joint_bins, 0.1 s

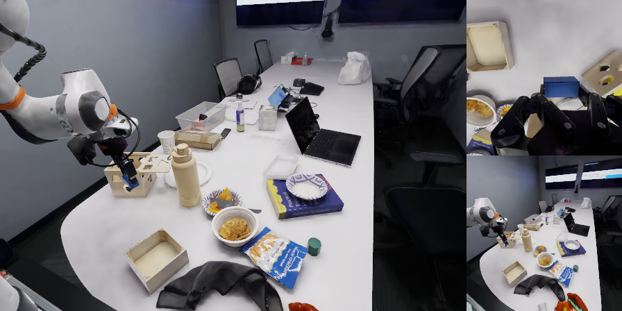R joints 22 6 -1 -150 -13 160 55, 423 165 202, 9 -3 -100, 38 93 0, 59. Camera 27 -415 645, 76 38 -53, 42 -91 -5

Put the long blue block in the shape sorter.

131 132 128 134 125 126 134 56
